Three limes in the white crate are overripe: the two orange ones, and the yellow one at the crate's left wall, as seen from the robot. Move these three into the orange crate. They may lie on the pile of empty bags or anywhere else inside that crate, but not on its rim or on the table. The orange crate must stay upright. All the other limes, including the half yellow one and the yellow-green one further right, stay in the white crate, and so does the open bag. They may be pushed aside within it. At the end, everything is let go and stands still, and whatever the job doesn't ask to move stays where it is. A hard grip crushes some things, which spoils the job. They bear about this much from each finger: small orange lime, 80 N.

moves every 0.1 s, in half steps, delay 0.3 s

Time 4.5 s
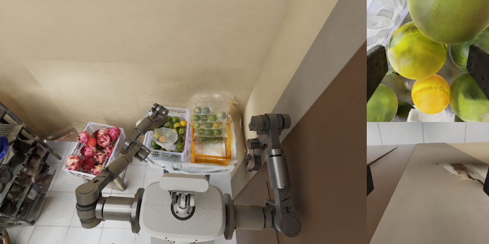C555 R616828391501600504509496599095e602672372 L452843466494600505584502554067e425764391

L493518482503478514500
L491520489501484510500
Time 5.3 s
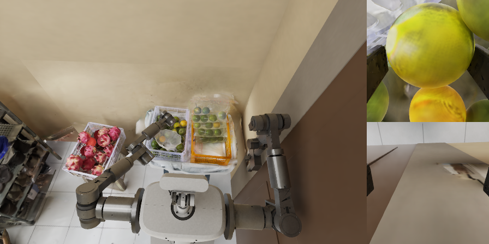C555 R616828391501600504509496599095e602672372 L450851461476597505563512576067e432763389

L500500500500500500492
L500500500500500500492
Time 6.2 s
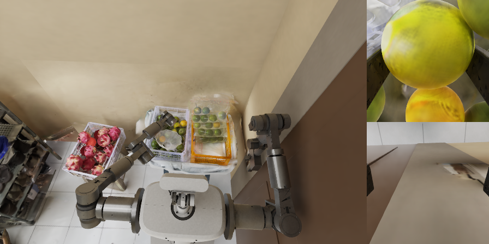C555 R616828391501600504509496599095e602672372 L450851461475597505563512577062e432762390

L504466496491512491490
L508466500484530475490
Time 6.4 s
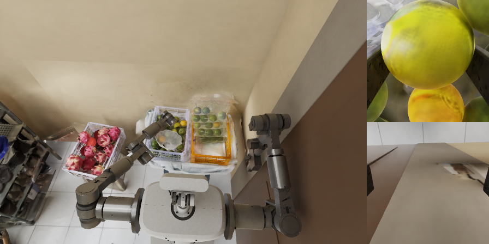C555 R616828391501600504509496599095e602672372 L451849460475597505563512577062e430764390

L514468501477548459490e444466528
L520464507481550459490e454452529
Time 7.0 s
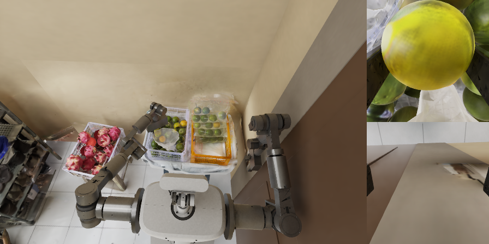C555 R616828391501600504509496599095e602672372 L455838460507599492591497541062e420756395

L565402540522520505490
L583416519522524501490
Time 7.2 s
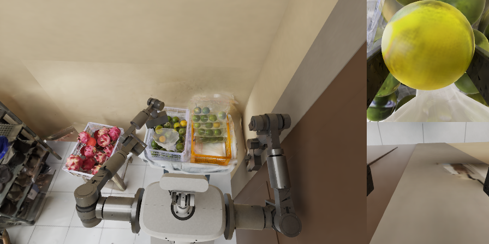C555 R616828391501600504509496599095e602672372 L460829464512599494595490529062e421749397

L594432498520528497490
L605458473516532493490
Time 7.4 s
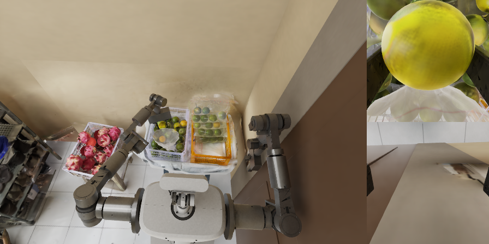C555 R616828391501600504509496599095e602672372 L467819468510599501597490521062e425745397

L608474459513532489490
L605490447509532485490
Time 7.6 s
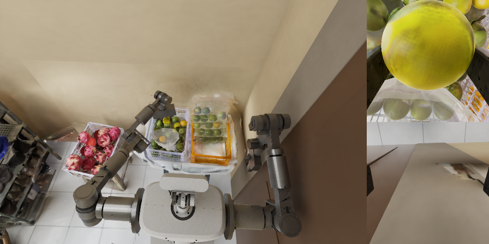C555 R616828391501600504509496599095e602672372 L477811468512599508599487510062e428744396

L602500440509532485490e501540490
L604506435509532483490e499542488
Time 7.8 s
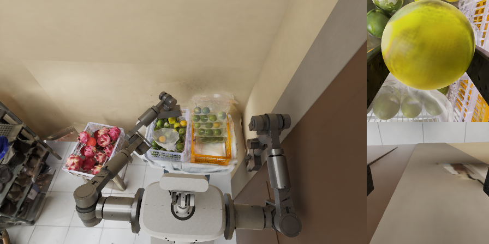C555 R616828391501600504509496599095e602672372 L489807464517598512599483497062e430748395

L600514436509532483490
L602518436511530483490
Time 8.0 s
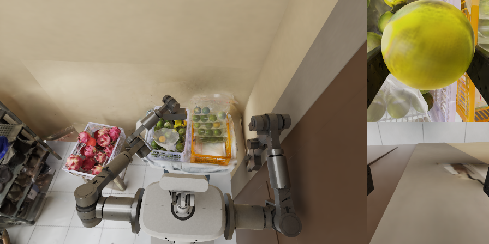C555 R616828391501600504509496599095e602672372 L500807458524596513596478484062e431753394

L602522436511530481490
L596532438511530483490e501542482
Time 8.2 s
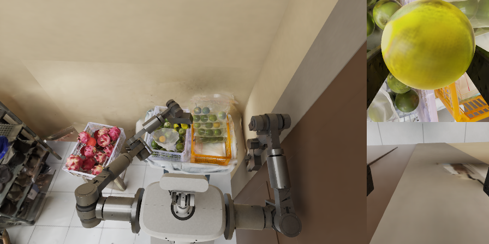C555 R616828391501600504509496599095e602672372 L510808452531594513592473472062e431758392

L596538438513528483490e501540482
L592550440515526481490
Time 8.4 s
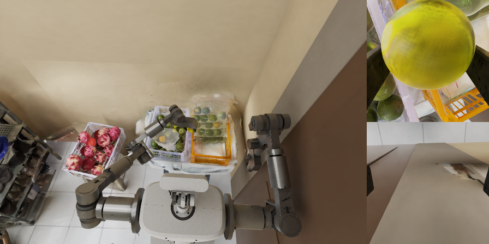C555 R616828391501600504509496599095e602672372 L522810445539591513586469460062e433763390

L587562445513524483490
L585574449513522483490
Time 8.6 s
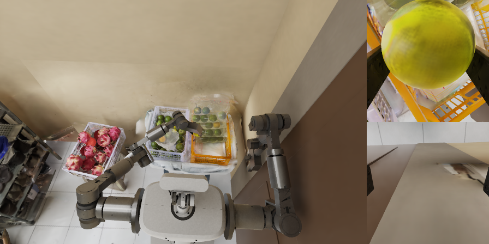C555 R616828391501600504509496599095e602672372 L533814438547587513579466449062e433768387

L579582453513520483490
L568580464509516487490
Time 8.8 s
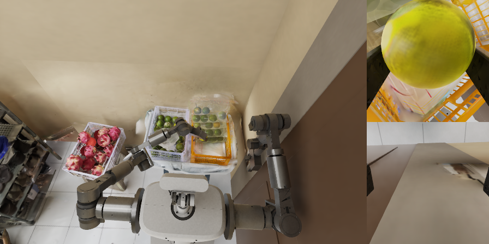C555 R616828391501600504509496599095e602672372 L542820433553584513571464440062e435774383

L558578472507512490490
L541566483505508492490
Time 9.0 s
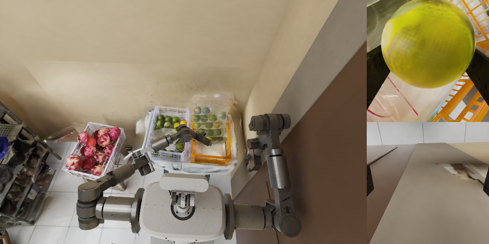C555 R616828391501600504509496599095e602672372 L551828428560579513564463433062e437779379

L531552488504504494490
L520536495e521512479
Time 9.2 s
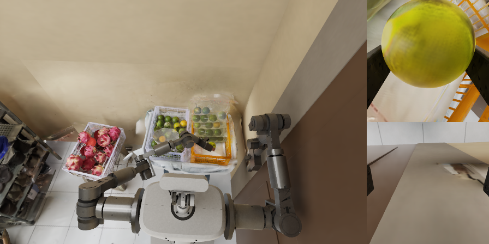C555 R616828391501600504509496599095e602672372 L557837425563576513559463429062e439783375

L512522497500502498490e517506485
L506510498500502498514
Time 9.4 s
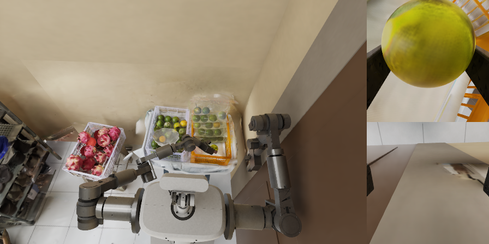C555 R616828391501600504509496599095e602672372 L560843424565575513557462427062e442785373

L502502500500500498510
hold
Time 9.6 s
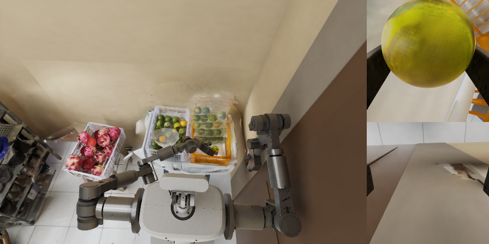C555 R616828391501600504509496599095e602672372 L561846424566574512556462426062e443786371

hold
hold
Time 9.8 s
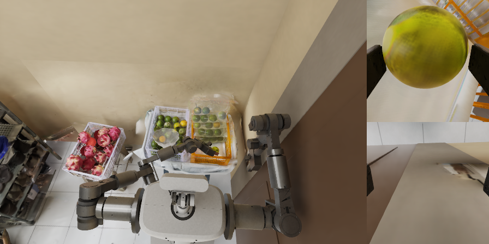C555 R616828391501600504509496599095e602672372 L562846424566574512556462426073e443786371

hold
hold
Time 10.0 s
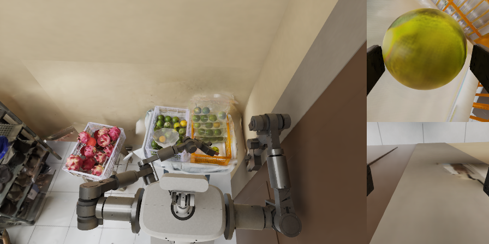C555 R616828391501600504509496599095e602672372 L562846424566574512556462426072e443786371

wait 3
L490484503502502502500
L480466503502504504500
L461442514506508508500
L445424523509512511500
L432420534509516513500
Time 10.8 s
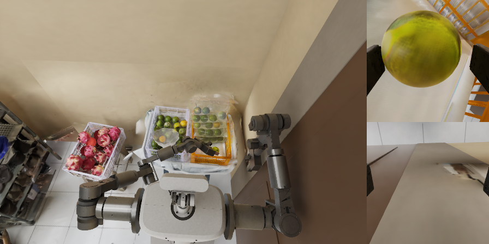C555 R616828391501600504509496599095e602672372 L560842424566574512555463425072e441785372

L426414543509520513500
L421422549509520513500
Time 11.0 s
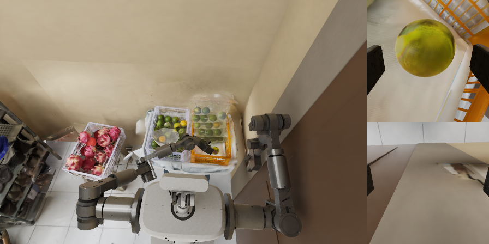C555 R616828391501600504509496599095e602672372 L554834426563577511553468422072e438782377

L417426555509522513500
L410440560511524515492
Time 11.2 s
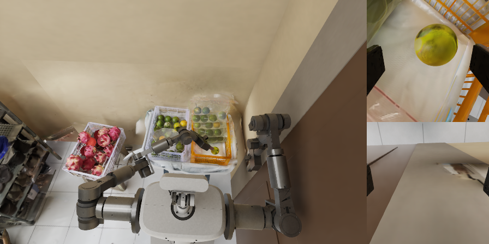C555 R616828391501600504509496599095e602672372 L547825430560580509548473417072e434776382

L406454560513524515492
L402462562515526515493
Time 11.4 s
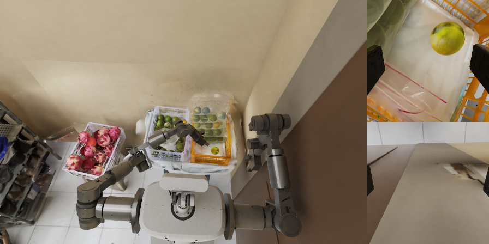C555 R616828391501600504509496599095e602672372 L538817435557582507542478412072e430769388

L398470562517528515495
L398478562517528513500e463462518
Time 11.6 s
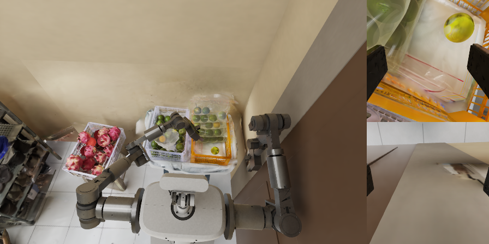C555 R616828391501600504509496599095e602672372 L528813442552585506534485407066e426762392

L396484563515528513500e469466516
L396488561515528515500
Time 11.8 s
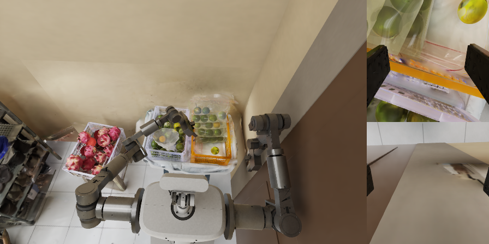C555 R616828391501600504509496599095e602672372 L517810448548588506523493403062e421757395

L398490562517528515500
L396494563515530515500
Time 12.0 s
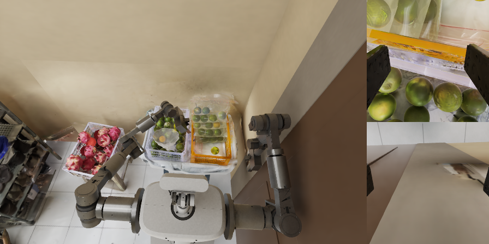C555 R616828391501600504509496599095e602672372 L506808455544590506512500401062e418753397

L397498558513532515500
L397508556513532515500
